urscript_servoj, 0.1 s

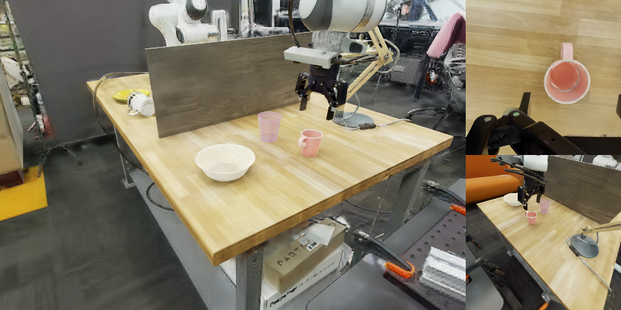R joints -3 15 -8 -133 14 146 64, 512 -80 124, 0 11 -99, 100 4 1, 88. Camera 13 547 421, 72 -50 -48, -58 -82 -2
servoj([-0.0444, 0.2673, -0.1321, -2.3212, 0.2506, 2.5504, 1.1254])
rq_move(0)

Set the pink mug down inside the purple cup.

servoj([-0.0395, 0.2712, -0.1378, -2.3157, 0.2084, 2.5522, 1.1346])
